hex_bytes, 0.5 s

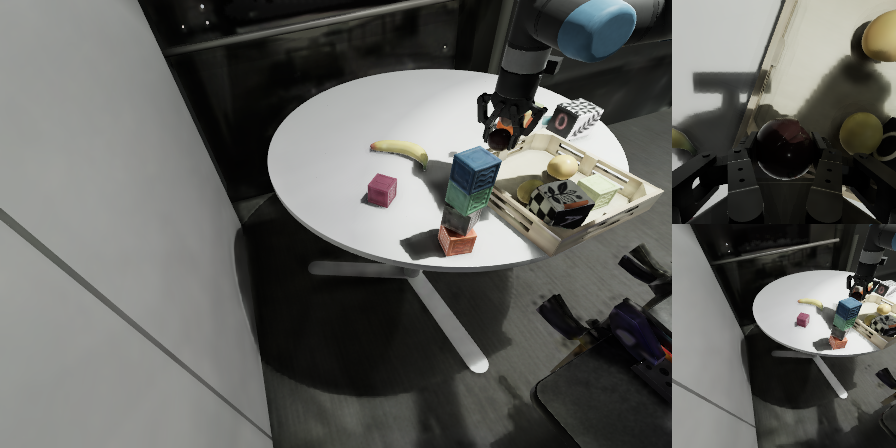R 333 417 641, 0 100 0, 72 0 -70, 45. Camera 533, -7 71 70, 100 9 0

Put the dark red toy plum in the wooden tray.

89E8D97FF7FB7F3708F01
